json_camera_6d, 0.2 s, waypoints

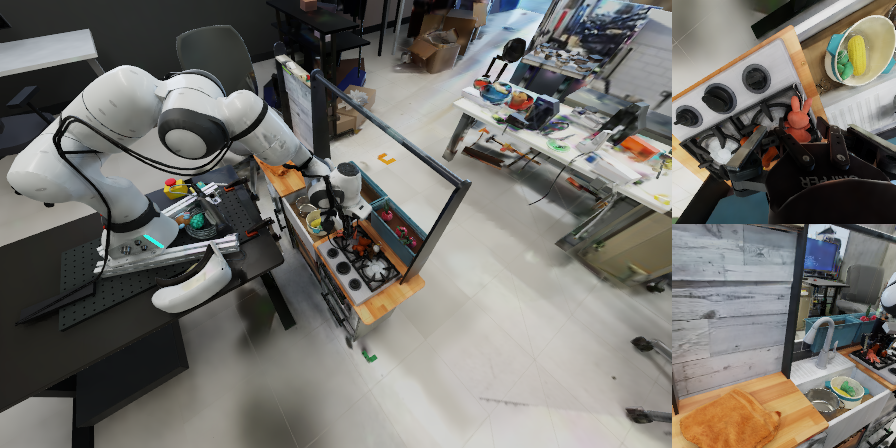R 47 33 1011, 3 59 81, -12 -80 58, 61. Camera 995, -1 -59 -81
{"arm": {"position": [0.047, 0.033, 1.011], "rotation": [-0.993, 0.108, -0.047, -0.115, -0.804, 0.584], "gripper": 0.061}}

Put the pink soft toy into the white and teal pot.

{"arm": {"position": [0.054, 0.037, 1.014], "rotation": [-0.991, 0.132, -0.030, -0.123, -0.794, 0.595], "gripper": 0.018}}
